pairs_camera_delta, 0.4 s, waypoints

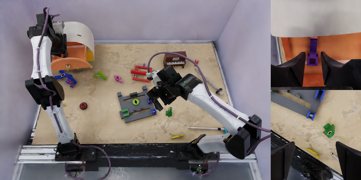R 133 55 870, -28 18 94, 75 -57 33, 84. L -388 -195 964, -3 0 100, 100 -5 3, 32. Camera 966, 0 -49 -87

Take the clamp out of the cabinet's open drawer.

R: rotation rx=-0.1 ry=+0.1 rz=+0.0 grip=-1 | L: position x=+1 y=+2 z=+18 rotation rx=-1.2 ry=+0.0 rz=+0.0 grip=+1
